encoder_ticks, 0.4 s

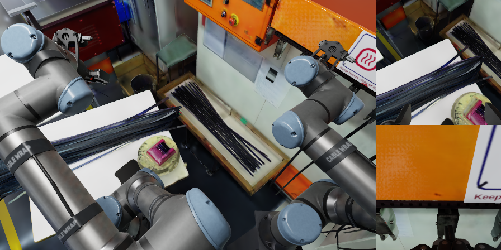R joints -54 -60 -118 -84 36 81, 451 -415 510, 54 -61 -58, -75 -66 0, 0. L joints -44 -53 -110 -86 69 42, 375 370 534, 49 0 -87, 0 -100 0, 88. Camera -141 32 1084, 54 2 -84, 4 -100 -1
1437,1361,702,1090,2454,2968,0,1546,1444,801,1070,2837,2521,88

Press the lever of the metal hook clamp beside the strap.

1412,1347,701,1139,2458,2926,0,1546,1444,801,1070,2837,2521,88
